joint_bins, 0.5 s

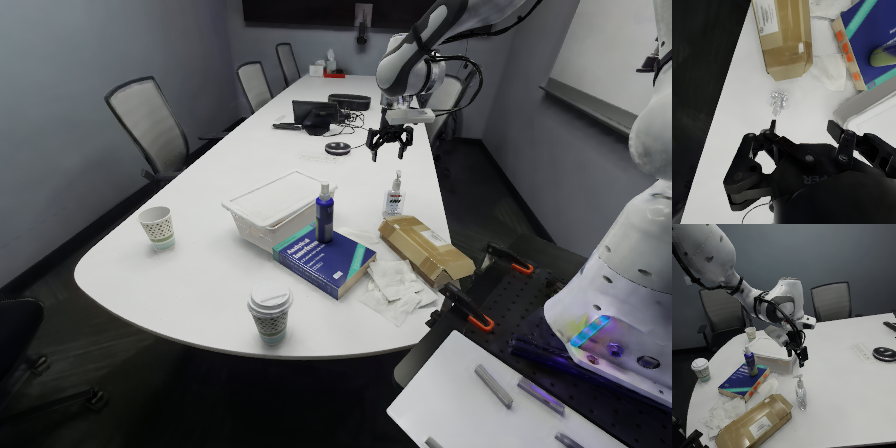R joints -30 37 9 -101 -10 138 11, 615 -235 216, 0 0 -100, 46 89 0, 88. Camera 90 546 607, 56 -59 -57, -71 -71 4

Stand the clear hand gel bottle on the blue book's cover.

125 123 121 120 134 131 145 254
